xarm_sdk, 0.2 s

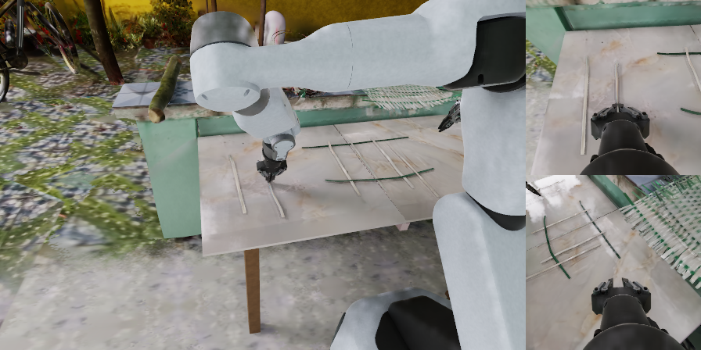R 506 -309 71, 23 36 -91, 83 -55 0, 27. L 410 400 16, 42 -3 -91, -6 -100 0, 6. Camera -363 597 655, 77 -18 -61, -23 -97 0
right.set_servo_cartesian([506.4, -308.8, 70.6, -179.7, -25.1, 56.2])
right.set_gripper_position(258)
left.set_servo_cartesian([409.7, 399.5, 15.8, 179.8, -24.7, -3.3])
left.set_gripper_position(52)

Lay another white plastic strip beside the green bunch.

right.set_servo_cartesian([506.1, -308.8, 70.7, -179.6, -25.1, 56.1])
right.set_gripper_position(262)
left.set_servo_cartesian([411.3, 398.9, 17.6, 179.8, -25.1, -3.2])
left.set_gripper_position(0)
